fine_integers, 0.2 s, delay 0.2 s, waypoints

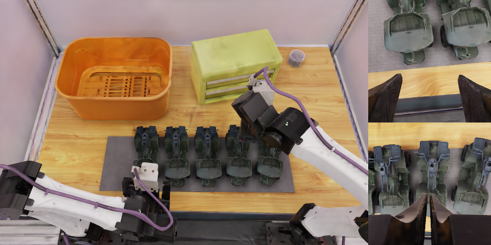R 243 -143 208, 65 4 -76, -3 -100 -8, 3. L 106 130 102, 85 -9 -51, -10 -99 0, 74. Camera -183 21 969, 51 2 -86, 1 -100 -1
24259,-14330,20826,-28913,872,-10623,258,10634,13003,10152,26859,-1395,15258,7393

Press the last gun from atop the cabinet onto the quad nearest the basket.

24862,-18535,19001,-28034,457,-10466,218,10729,13069,10109,26807,-1302,15408,7486
